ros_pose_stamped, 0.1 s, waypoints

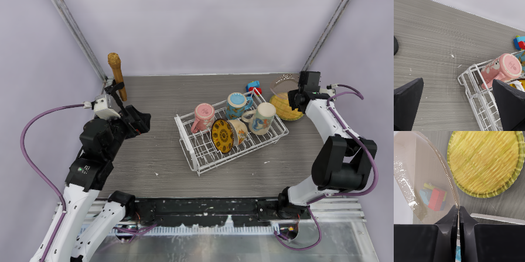R 433 -386 166, 61 -41 -68, -78 -19 -59, 3. L 265 237 288, 96 -14 -25, -3 -92 39, 89. Camera -113 16 856, 49 2 -87, -1 -100 -2
right_pose: {position: {x: 0.4334, y: -0.3861, z: 0.1664}, orientation: {x: -0.664, y: 0.632, z: -0.394, w: 0.069}}
right_gripper: {position: 0.0029}
left_pose: {position: {x: 0.2652, y: 0.2370, z: 0.2882}, orientation: {x: 0.785, y: 0.106, z: 0.587, w: 0.170}}
left_gripper: {position: 0.0892}

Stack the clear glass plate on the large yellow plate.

right_pose: {position: {x: 0.4432, y: -0.4162, z: 0.1264}, orientation: {x: -0.627, y: 0.675, z: -0.373, w: 0.114}}
right_gripper: {position: 0.0000}
left_pose: {position: {x: 0.2652, y: 0.2369, z: 0.2884}, orientation: {x: 0.785, y: 0.106, z: 0.587, w: 0.170}}
